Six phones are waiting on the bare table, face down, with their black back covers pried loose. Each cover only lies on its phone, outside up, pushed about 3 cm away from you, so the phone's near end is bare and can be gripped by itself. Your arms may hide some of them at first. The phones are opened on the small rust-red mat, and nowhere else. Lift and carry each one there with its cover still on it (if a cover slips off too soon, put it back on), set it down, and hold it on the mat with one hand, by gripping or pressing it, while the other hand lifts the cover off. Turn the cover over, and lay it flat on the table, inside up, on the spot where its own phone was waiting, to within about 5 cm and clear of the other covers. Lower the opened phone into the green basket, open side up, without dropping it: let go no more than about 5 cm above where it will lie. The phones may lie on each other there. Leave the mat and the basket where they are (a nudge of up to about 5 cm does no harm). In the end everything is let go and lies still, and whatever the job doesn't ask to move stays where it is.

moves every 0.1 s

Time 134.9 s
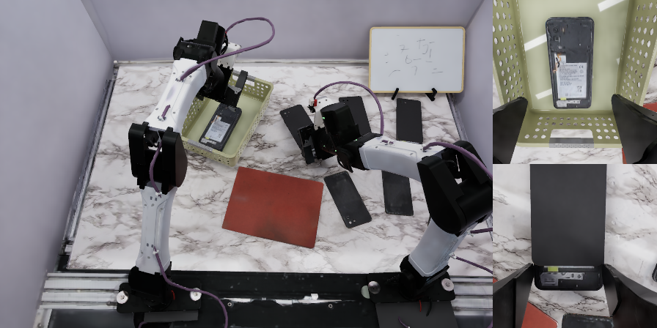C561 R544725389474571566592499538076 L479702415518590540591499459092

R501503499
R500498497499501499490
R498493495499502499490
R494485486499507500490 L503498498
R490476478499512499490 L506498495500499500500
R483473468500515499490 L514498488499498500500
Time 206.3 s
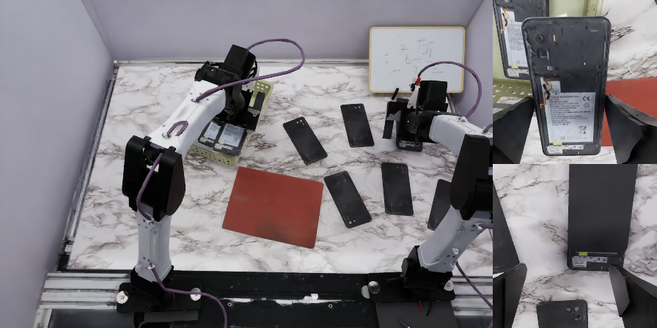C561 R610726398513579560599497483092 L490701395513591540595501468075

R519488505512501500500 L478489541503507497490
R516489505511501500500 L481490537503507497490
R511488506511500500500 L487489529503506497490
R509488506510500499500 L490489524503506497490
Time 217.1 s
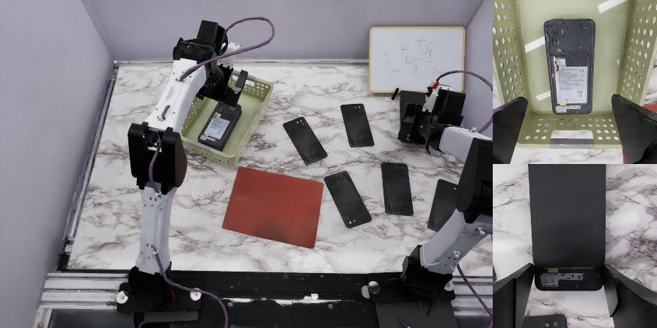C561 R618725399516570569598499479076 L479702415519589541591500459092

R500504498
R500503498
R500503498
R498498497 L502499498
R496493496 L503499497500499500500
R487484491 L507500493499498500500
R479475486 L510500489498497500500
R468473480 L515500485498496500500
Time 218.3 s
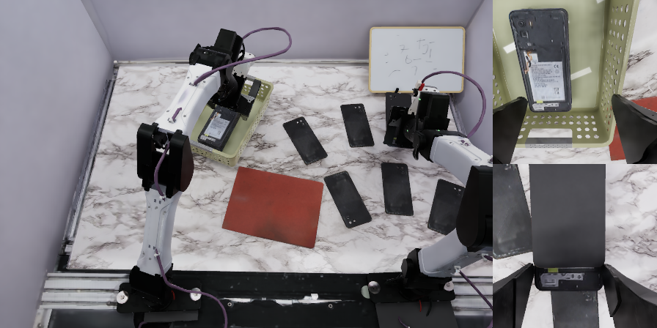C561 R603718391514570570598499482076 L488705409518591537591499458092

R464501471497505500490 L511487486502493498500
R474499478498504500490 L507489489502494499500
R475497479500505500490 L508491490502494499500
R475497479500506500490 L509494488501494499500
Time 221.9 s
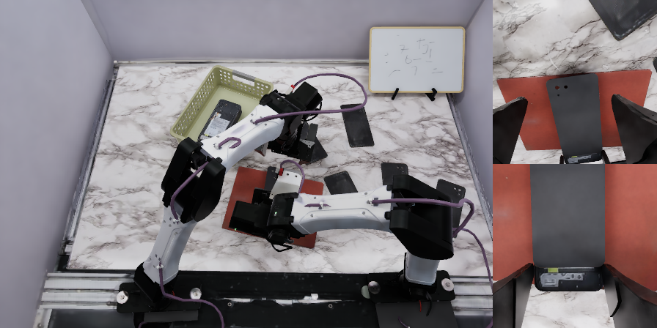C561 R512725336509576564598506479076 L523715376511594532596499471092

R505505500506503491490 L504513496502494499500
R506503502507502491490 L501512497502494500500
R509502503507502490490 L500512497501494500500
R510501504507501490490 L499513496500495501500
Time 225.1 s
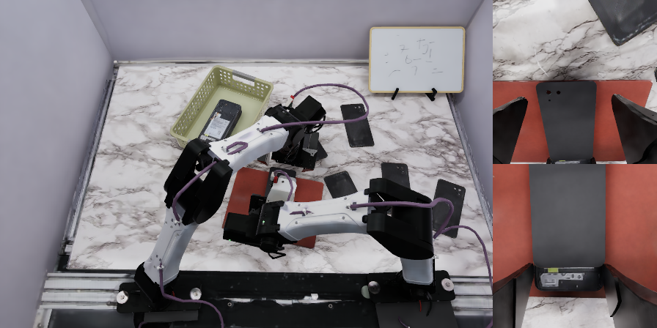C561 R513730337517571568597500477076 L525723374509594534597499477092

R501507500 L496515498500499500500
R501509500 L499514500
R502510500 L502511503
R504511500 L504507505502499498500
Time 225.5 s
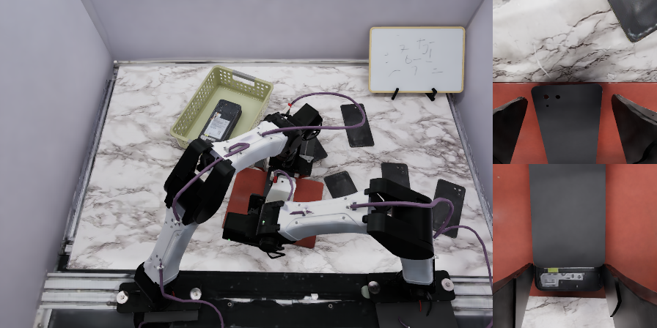C561 R512730337515571569597502477076 L523728372508594532597500477092

R505511499501500497490 L504506505502499498500
R506512499501500497490 L503506505
R506512499501500496490 L502507504
R506512499501500496490 L502507503
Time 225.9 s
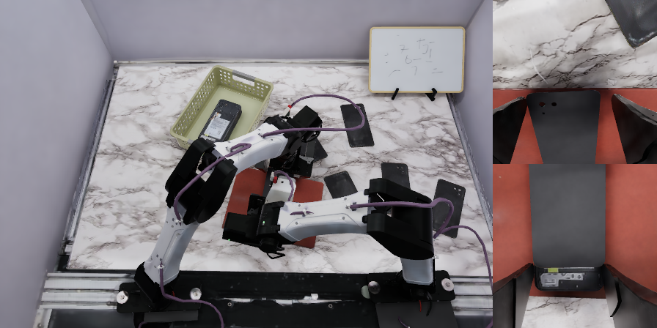C561 R512730337515571569597502477076 L524730373508594533597499477092

R506512499501500496490 L502507503
R506512499501500496490 L502506503
R507512499500500496490 L502503503
R507512499500500496490 L501501503
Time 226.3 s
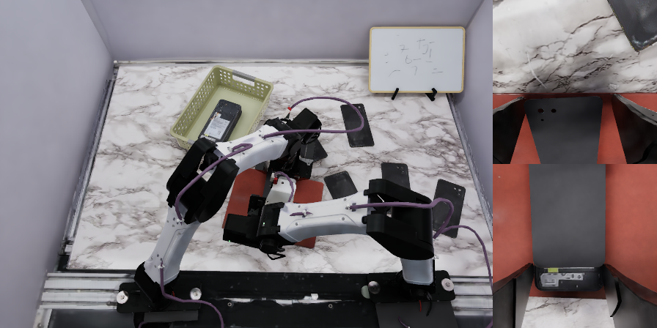C561 R512730337515570570597502477076 L524732373508594533597499477092

R505510499500500496490 L501500503
R503508500 L501499503
R501504500 L501499503
L501499503
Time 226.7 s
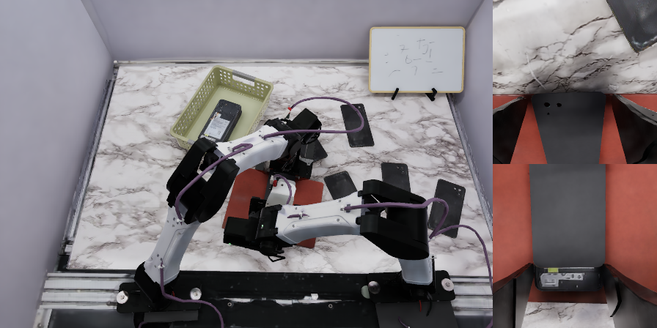C561 R513733337517569570597499477076 L524732373509594533597499477092

L501499503
L501499502
hold
hold
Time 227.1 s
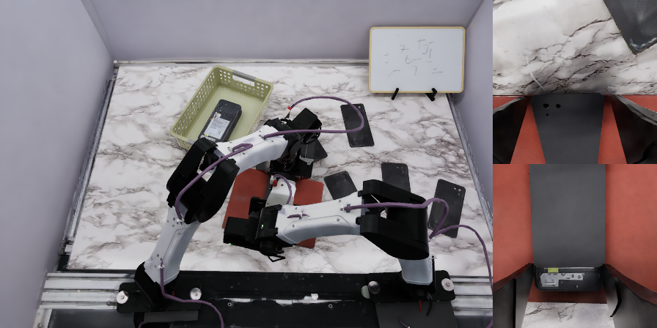C561 R513733337517569570597499477076 L524732373509594534598499478092

hold
L499499501500499500470
R500502501 L500499501500500500470
L500499501500500500478
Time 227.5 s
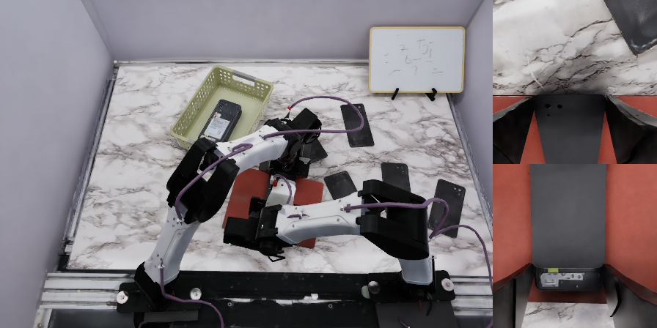C561 R513733337517569570597499477076 L524732373509594534598499478075

L500499500500500500487
L501494503500500500487
L501489505500500500487
L502476510
L503464515
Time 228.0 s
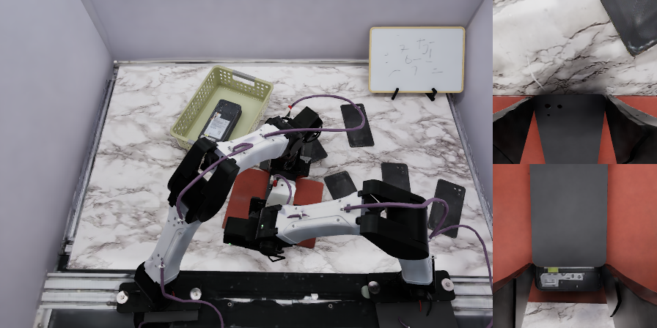C561 R513733337517569570597499477076 L525730375509594534598499478075

L502461516
L498465512
R499501499499500500518 L492477503497500498490
R499501499499500500518 L489484497496501495490
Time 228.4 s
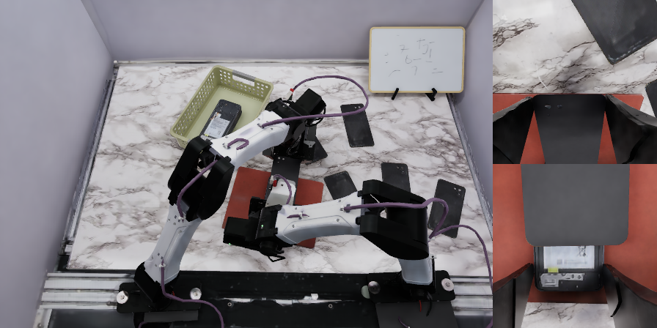C561 R513733337517569570597499477084 L526721380511593536598496480075

R499498499499500500516 L487483495496501487490
R499493498 L486475494496500479490
R498481498499499506500 L489461497499500471490
R497470498499498510500 L496448503503500466490
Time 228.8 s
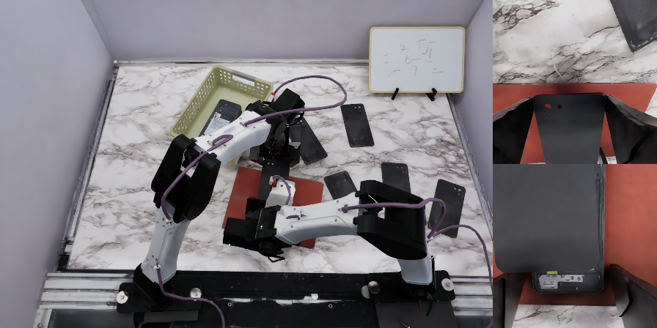C561 R513733337517569570597499477092 L518721377520593530598484485075

R498457499499496518500 L503445505504500464490
R501447498498493524500 L507448503504501464490
R506444499497492529500 L510453503502502464490
R508446500496491531500 L511456504501502464490
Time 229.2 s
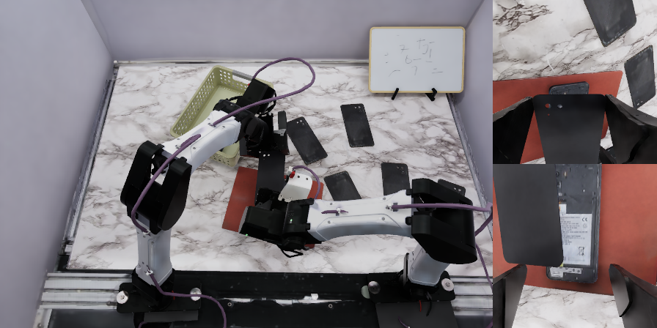C561 R516719338501569573596519480092 L515711379544584532590457489075

R508451502495489531500 L512453508501501464490
R507453503495488530500 L513451511502501463490
R502455506496486530500 L513448514503501463490
R498456507497485531500 L512446516503502463490
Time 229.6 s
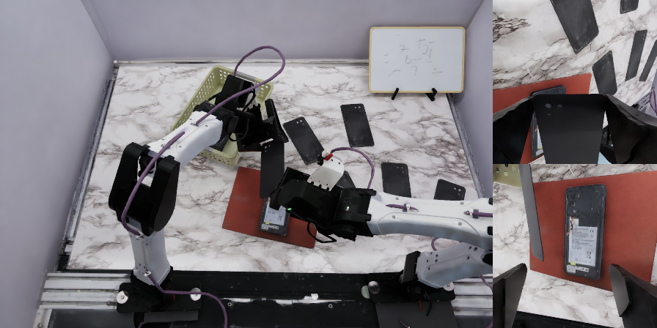C561 R522705342480566572588545483092 L515704384564570533575434495075

R493459510497483531500 L511445517504502463490
R490461512498482532500 L509445517504502463490
R487463514499481533500 L508449513504503463490
R485465514500480533500 L507452511504503464490
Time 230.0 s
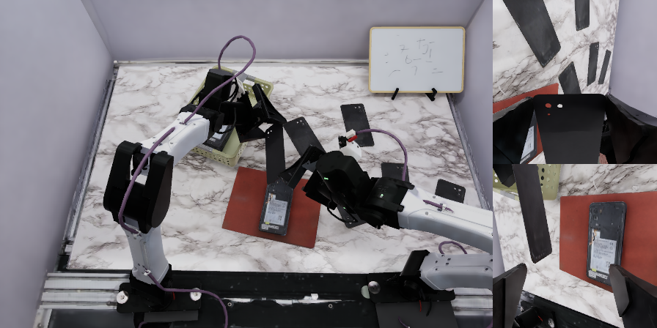C561 R525697350461560570574565485092 L515696391579548537553415498075

R484466512501480533500 L506457507504503466490
R483466510503480532500 L506463504504504468490
R485468508504481530500 L506468500503505470490
R487471507505482529500 L505473497503506472490
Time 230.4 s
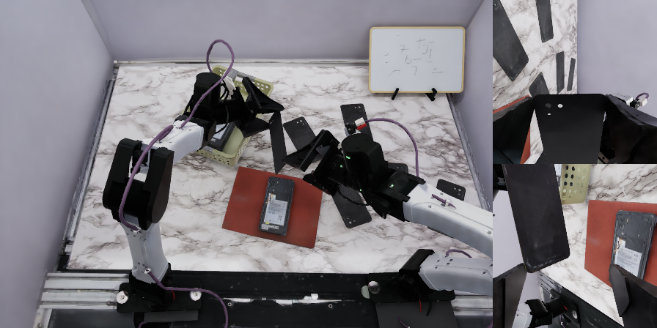C561 R525692357443549566557581490092 L515690394587527541529404500075

R488474508505483528500 L504475495504506474490
R488477507504484527500 L502475494505505475490
R490478507504485527500 L502475492505505479490
R492478505505486526500 L502475490506506482490
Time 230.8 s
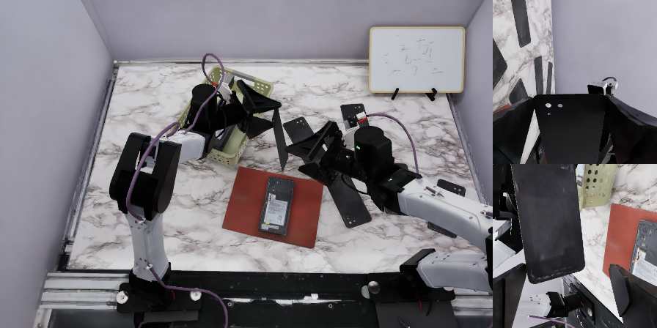C561 R524691363429536561540591493092 L515690396590511543510401503075

R493478502505487523500 L501475489506506486490
R494479500505488522500 L501476488507506489490
R497480500505490521500 L501480488506507493490
R499483499504491519500 L501483488505507495490
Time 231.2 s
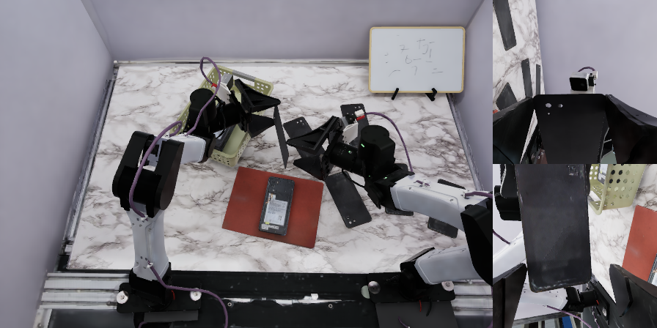C561 R524689367422522558524597495092 L515687396590502543502400501075

R500484498504491519500 L501486489504507496490
R498479495505489521500 L500489491504505497490
R496475491508488520500 L500491493504504498490
R496474488508488518500 L499495496503502500490
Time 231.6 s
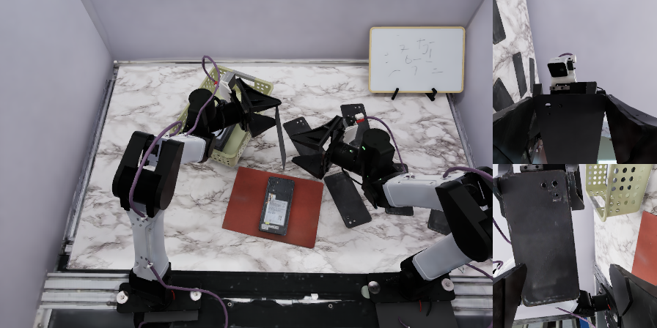C561 R525691370420514558511599492092 L516684393593498538499400498075

R496472486509489513500 L499498498
R497473485509490510500
R497477485508491507500 L498500501
R498482485507491505500 L498499501
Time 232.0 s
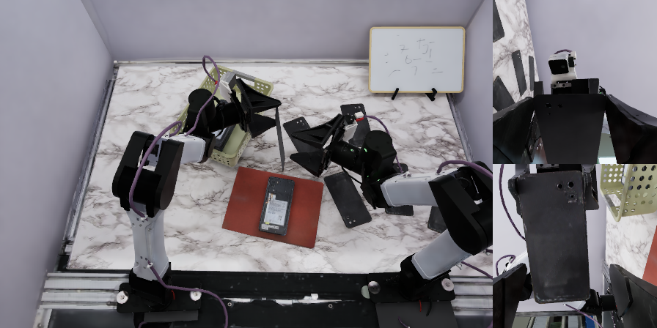C561 R524688370418506556504600496092 L516684393593498537499400498075

R498486485506491504500
R498488486505492503500
R498491489504494502500
R498494492502496501500
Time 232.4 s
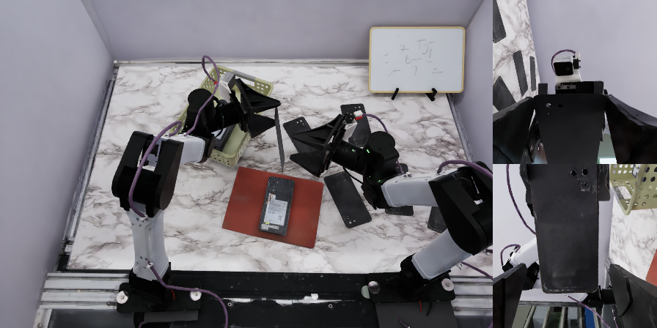C561 R524685368415502552501600499092 L516685393593499537499400498075

R499496495501497500500 L500498500
R500497497
R500497499
hold
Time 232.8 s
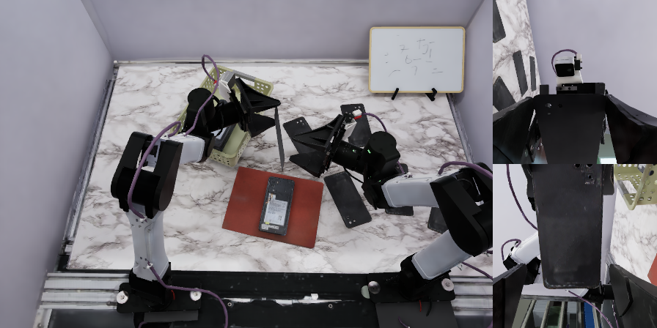C561 R524684366413500550501600501092 L516684393593499537500400497075

R501501502
R501503502
R500503502
R500502502
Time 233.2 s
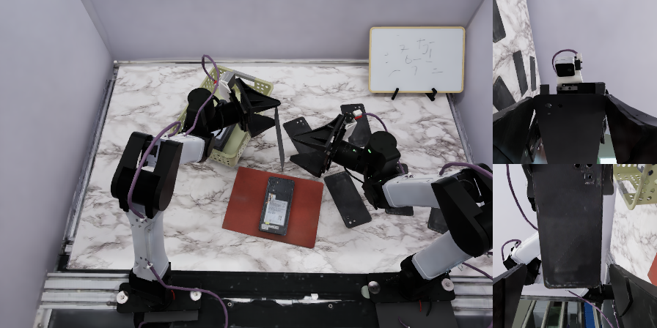C561 R524684366413501550501600500092 L516684393593499537500400497075

hold
hold
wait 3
R495499498502500501500
R490500495503499502500
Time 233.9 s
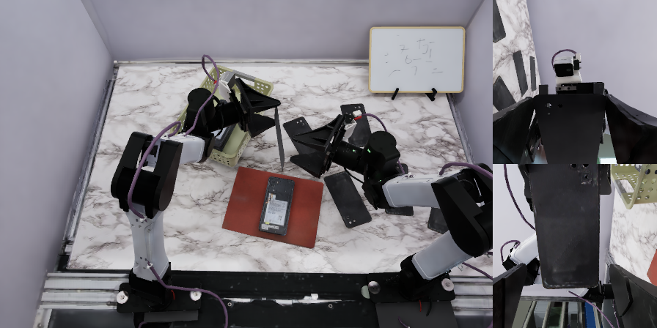C561 R524685366413502550501600499092 L516684393593499537500400497075

R486499493503499502500
R484501491
R485504492
R488505494
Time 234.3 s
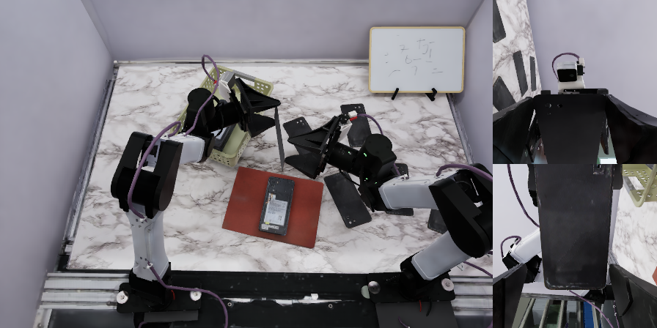C561 R520683364413499549500600502092 L516684393593499537500400497075

R489506495
R492507497
R491507496
R491507496
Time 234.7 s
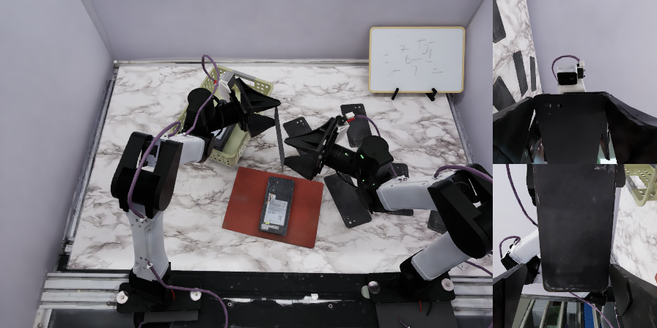C561 R518683363413499549500600502092 L516684393593499537500400497075

R492507496
R494507497
R496507498
R497507498
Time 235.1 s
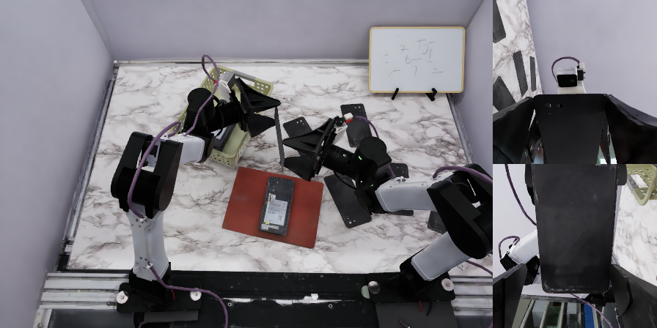C561 R517683363413499550500600502092 L516684393593499537500400497075

R496507498
R497507498
R498506498
R500503499
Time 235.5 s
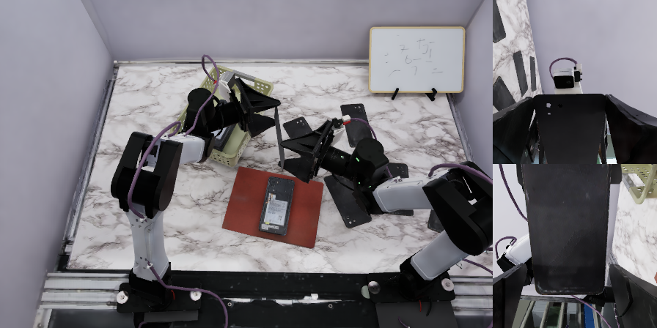C561 R517684362413499550500600501092 L516684393593499537500400497075

hold
hold
hold
hold
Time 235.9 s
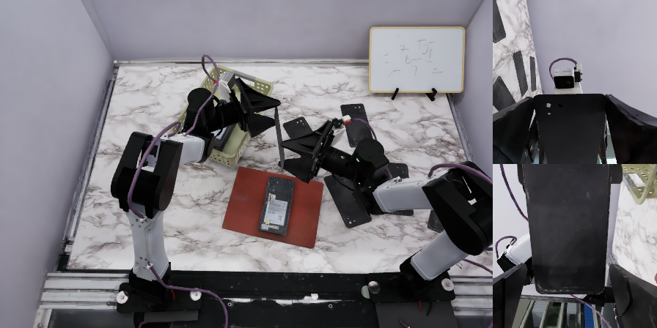C561 R517684362413499550500600502092 L516684393593499537500400497075

hold
R500501500500499500469
R500501499500499500469
R500501499500499500477
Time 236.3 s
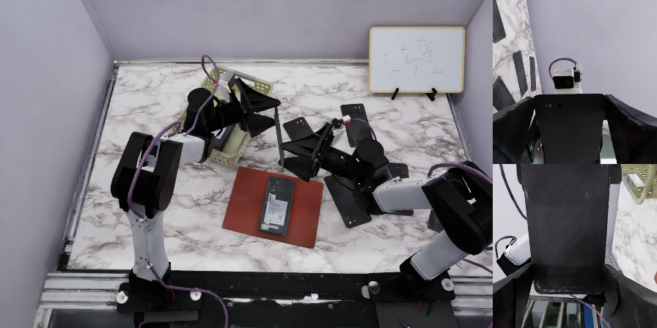C561 R517685362413499550500600502075 L516684393593499537500400498075

R500500500500500500487
R500500500500500500487
R500500500500500500487
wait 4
L500500500500500500518
L500500500500500500518
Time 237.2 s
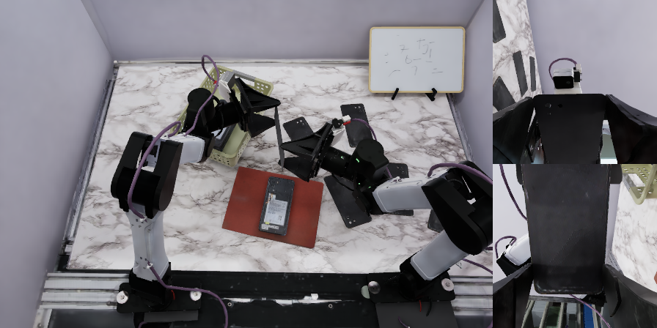C561 R517685362413499550500600502075 L516684393593499537500400498083

L500500500500500500516
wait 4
R501499500
hold
R508500501499500496490 L496500500501500504500
R515500502499501491490 L492501500501500508500
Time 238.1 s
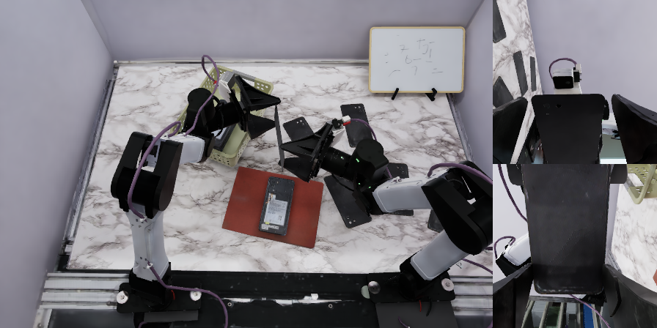C561 R517686362413501549502600501075 L516685393593500537501400498092

R523500503498501487490 L489501499502501512500
R529496505499502485490 L487498500503501515500
R531498507499501483490 L486497501503501517500
R531502509497500482490 L488497501503502518500
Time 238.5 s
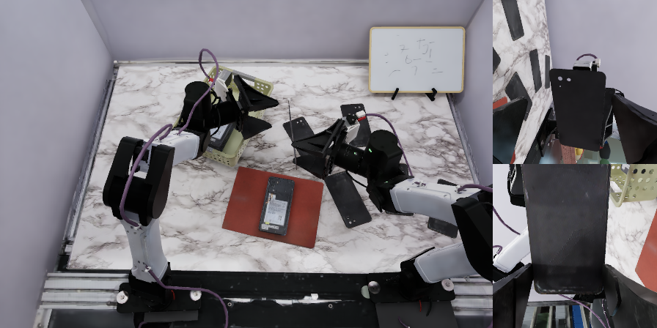C561 R525685364416512553515599500075 L513685393592511538513401497092

R533502512497500481490 L490497500503502518500
R536501513497499481490 L490499498503502519500
R539500512497499481490 L491501495503502520500
R540499511497498481490 L491501494503502520500
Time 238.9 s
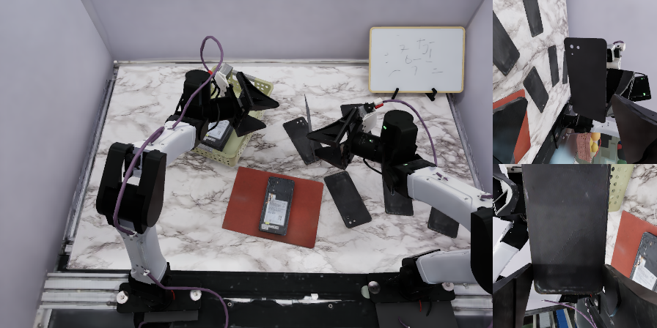C561 R537687371422528556532595497075 L511685392590525537529405493092

R542499510497498480490 L493500490503502521500
R543498509497498480490 L495499486503502521500
R530498503497497485490 L497498487502502516500
R530502502496497486490 L499499483502502516500
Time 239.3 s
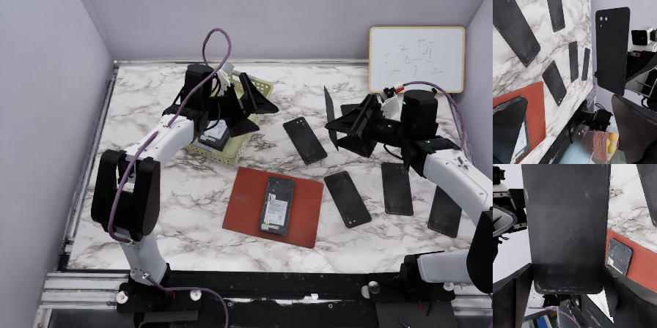C561 R549686376429542557548588496075 L510686389584539537545411491092

R532508503494497485490 L500501481502502517500
R536508507494498485490 L501502480503502517500
R541508511496499484490 L501502479504502518500
R541511510497499483490 L501504478504502518500
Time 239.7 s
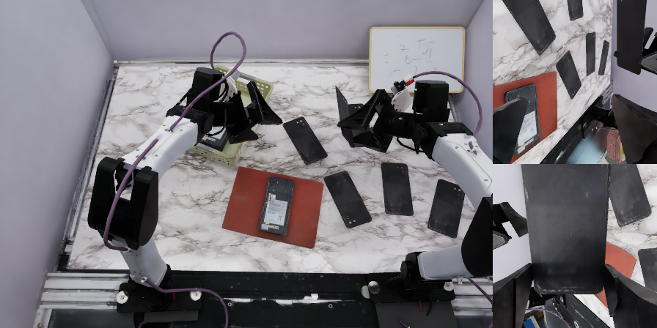C561 R559689380436553555560580492075 L511689383578551536558419490092

R543514510496500481490 L501508476504501519500
R533511507497500485490 L499507482503501515500
R533512507497500485490 L499513482502501515500
R534515508497500485490 L498521480501500516500
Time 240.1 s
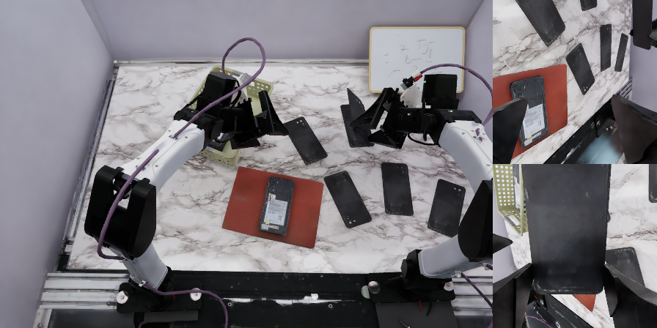C561 R569695383445564554571569490075 L513690377571559538568428485092

R540517513497501484490 L499528477501500518500
R535514511498502486490 L498525478500500516500
R535515510498502486490 L499524478501501516500
R535515510499501486490 L498525480501500516500
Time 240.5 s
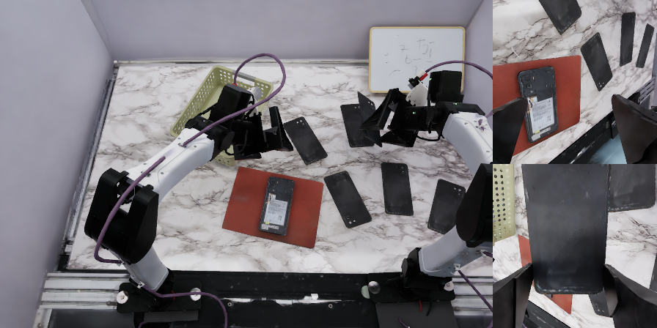C561 R579702386455572553580559488075 L515697371563568538577438483092

R540517515499502484490 L497529478501500518500
R534513513499502487490 L497524482500500515500
R534514512499502487490 L498524481501500515500
R535513513499501486490 L497526482501500515500
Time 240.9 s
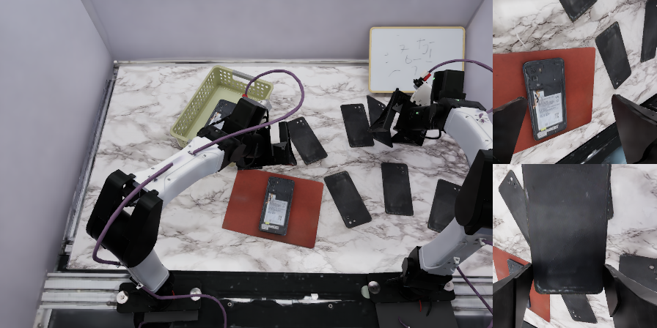C561 R588709390465578552587548486075 L517704365554575538584449481092

R541516517499502484490 L497532479501500518500
R535512515500502487490 L496525483501499515500
R536513514500502486490 L497526483501500515500
R538511516501502485490 L496530483500499517500
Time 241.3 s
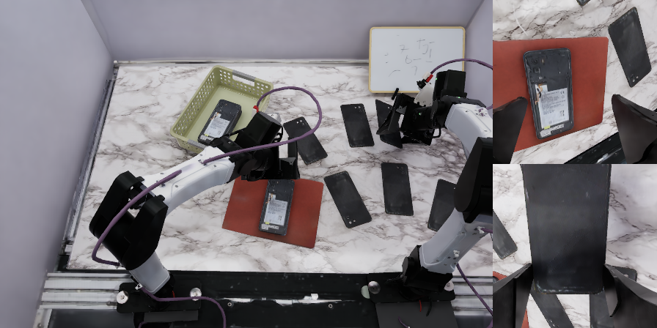C561 R597716392476583550592536484075 L519709360546579540589459478092

R543513520501502484490 L495534482500498519500
R538509519501503486490 L494532484499498517500
R536507517501503485490 L493532484498498518500
R532504515501502485490 L491529487498497518500
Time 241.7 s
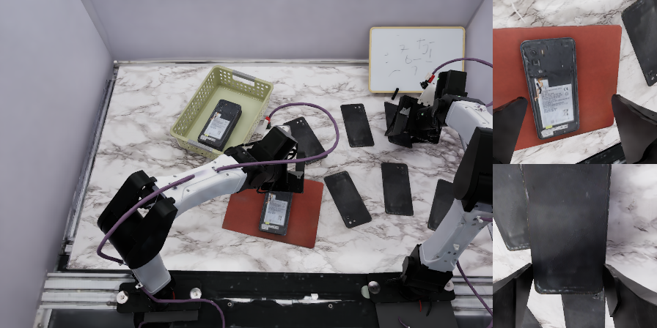C561 R606723396488586549595524482075 L521715355537583542592471475092

R530501516502502485490 L490526489498496518500
R528501515502502487490 L492522490499497516500
R525500513501503489490 L494515493500497514500
R520497511502503492490 L496508498500497510500
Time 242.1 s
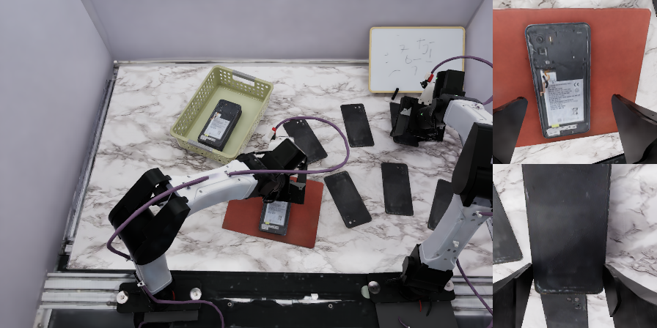C561 R612726398497588548597513482075 L520721351526587541595483475092

R519495511502503492490 L497506500500497510500
R517495510502503491490 L497505501500497510500
R517496510501503491490 L498505499501498511500
R517497510501503490490 L497507498500498511500
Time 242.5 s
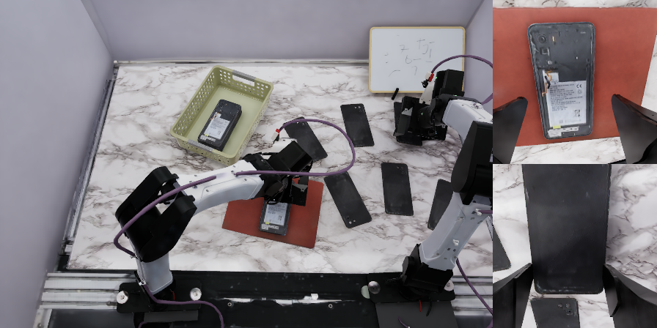C561 R615727399504587548598507480075 L520723351521588543596489476092

R517497510501502490490 L497507496500498512500
R514495509501502492490 L496506499500498510500
R511493508501502494490 L496504500500497508500
R507492508501501496490 L495502501500497506500
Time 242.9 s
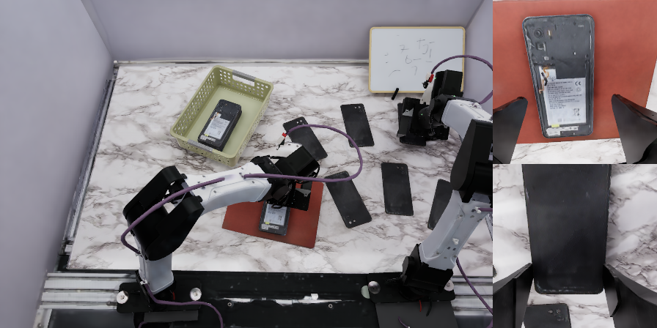C561 R618729400510588547598500479076 L520724349516589543597495475092

R505491508502501497490 L496501502500497505500
R504491508 L497501502500498505500
R503491507 L497501502500498504500
R503492506 L498501501500498504500
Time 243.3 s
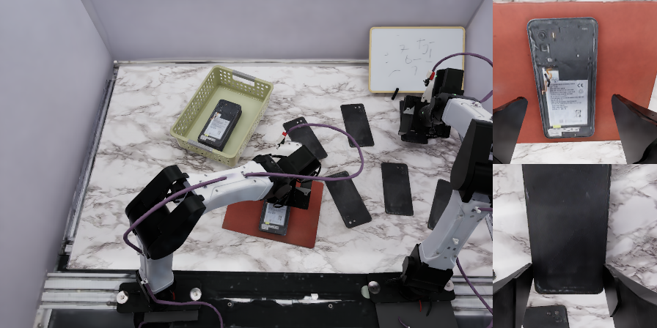C561 R619727401512586549598499479076 L520724350513589543597497477092

R501495503 L497501500499499503500
L498501499
R499502498
R498502498
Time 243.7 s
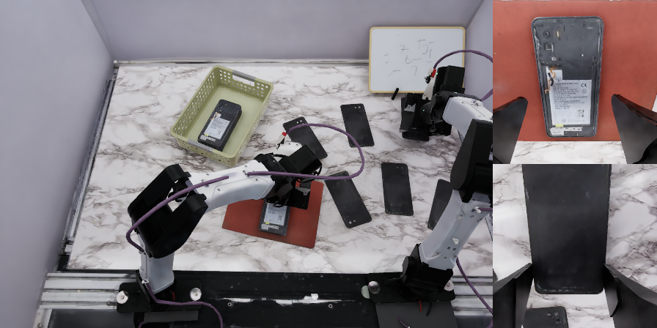C561 R620726402512586550598498479076 L519724350511590543597499478092

R499502498
R499502498
R499501498
hold
hold
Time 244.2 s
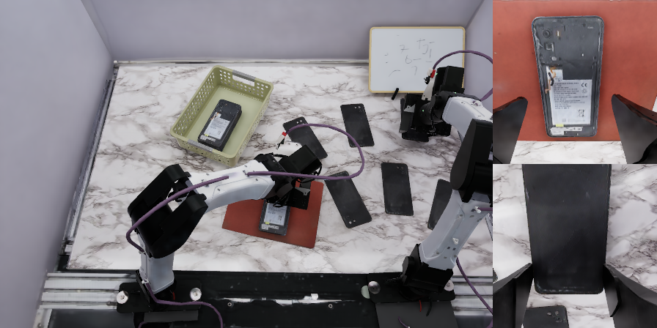C561 R620726402512586549598498479076 L519724350511590543597499478092

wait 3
R500506500 L501506500
R500511500 L500510501
R500511500 L500511501
R500514500 L500514500
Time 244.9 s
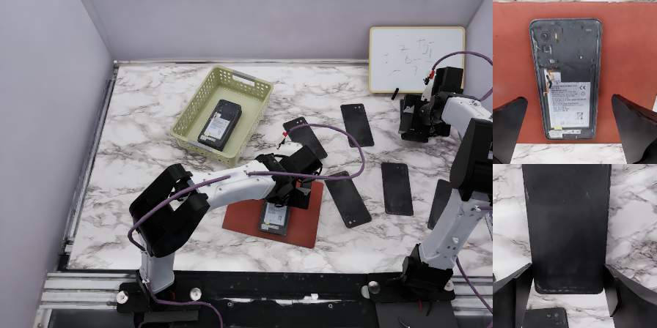C561 R620728402512587549598498479076 L520725351511589543597499478092

R500514499 L499515498
R500516498 L498517497
R499518497 L496517497
R499517496501500500490 L496516497
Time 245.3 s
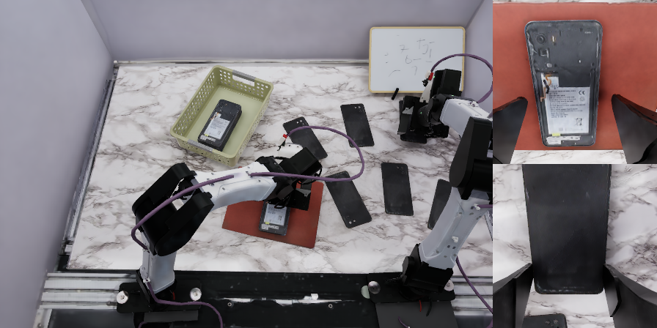C561 R620730402512586549598498479076 L520728351511589543597499478092

R499515496 L497514498
R499514497 L497514497
R499510498 L497512498
R500508499 L496511497
